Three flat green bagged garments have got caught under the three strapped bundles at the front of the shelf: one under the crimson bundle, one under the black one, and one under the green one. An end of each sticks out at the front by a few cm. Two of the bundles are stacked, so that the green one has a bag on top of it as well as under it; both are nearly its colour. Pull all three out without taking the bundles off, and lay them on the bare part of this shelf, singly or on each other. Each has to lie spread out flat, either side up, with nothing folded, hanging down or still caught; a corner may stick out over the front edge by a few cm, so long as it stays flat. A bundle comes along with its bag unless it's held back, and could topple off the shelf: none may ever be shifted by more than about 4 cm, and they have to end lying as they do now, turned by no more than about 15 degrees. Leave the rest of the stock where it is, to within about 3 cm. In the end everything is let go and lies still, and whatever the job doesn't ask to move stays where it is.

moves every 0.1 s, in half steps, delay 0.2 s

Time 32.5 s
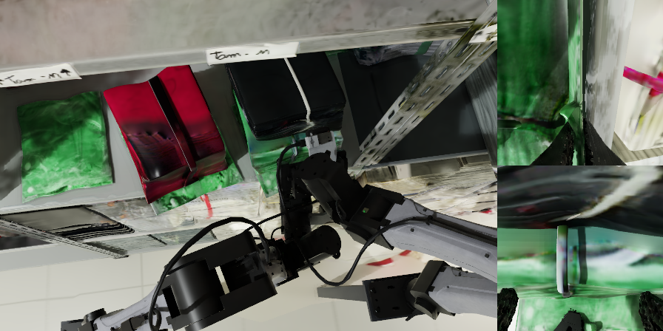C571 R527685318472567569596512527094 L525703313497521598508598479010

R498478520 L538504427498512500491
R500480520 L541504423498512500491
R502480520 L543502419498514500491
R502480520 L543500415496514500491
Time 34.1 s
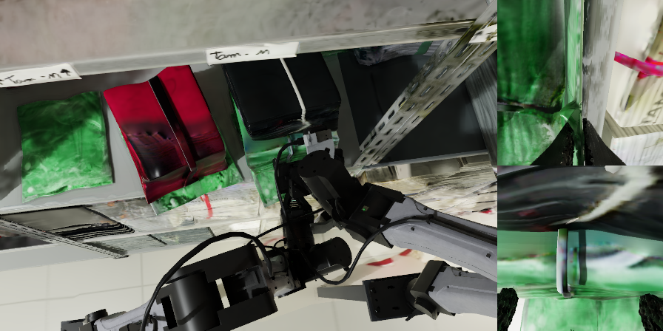C571 R524684318469567568595516528094 L523703307491521597509598480010

R516488519507506493500 L562484401496524500491
R518490520507506493500 L564484401496524498491
R518490520507506493500 L565482399498526498491
R520492520505506492500 L567480399498526498491
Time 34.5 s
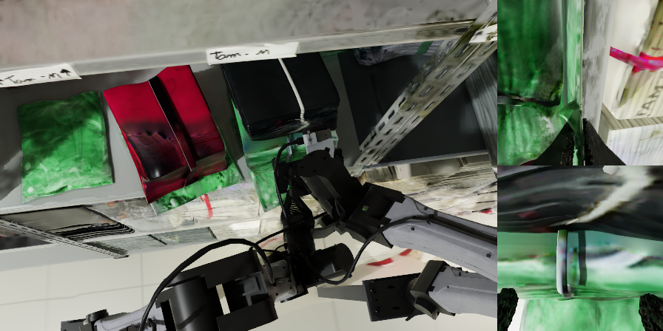C571 R524684318468566567594517528094 L523703305490521597509598480010

R521494518505506490500 L567480399496526498491
R523496518505506490500 L569478399496526498491
R525500514503506490500 L571474400496526498491
R525502514503504488500 L565472413496524496491
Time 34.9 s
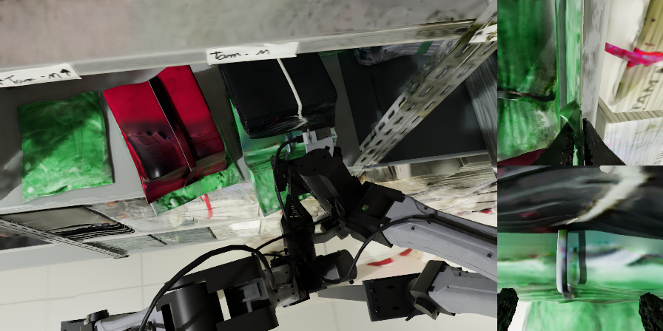C571 R523682319467565568594518528094 L524703301490520597508598480010

R525498516505506488500 L535466461499508494491
R525498516505506488500 L517464489499500494491
R523498516505506488500 L517462487500500494491
R523498516505506488500 L515462483
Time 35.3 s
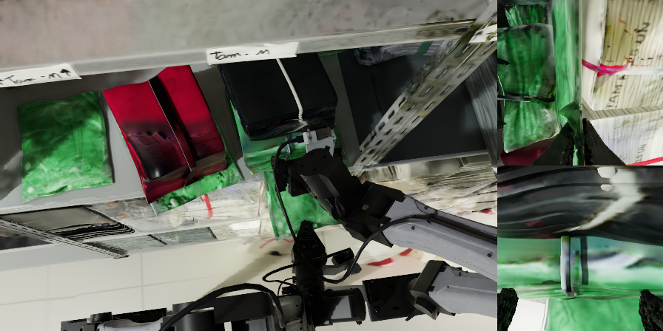C571 R523682319467566568594518528094 L531705287501523597505597477010

R523498514505506490500 L516464479
R521498514505506490500 L519464469
R521500514505506490500 L517466461
R521500512505506490500 L518466449
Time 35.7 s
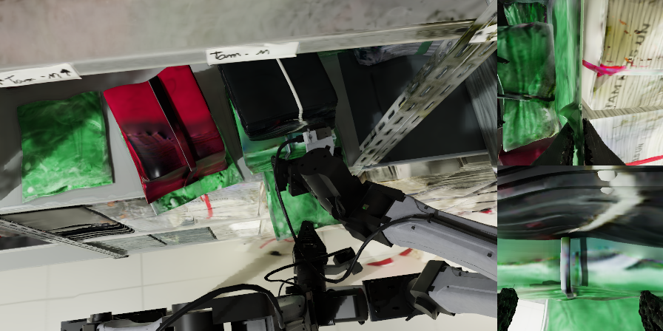C571 R523682319467566568594518528094 L531704287500524597507597476010

R521502510503506490500 L517468439504504498491
R521504508503506490500 L518470427506504499491
R521504508505506490500 L514470433506500499491
R522506506505506492500 L503470438504504498491
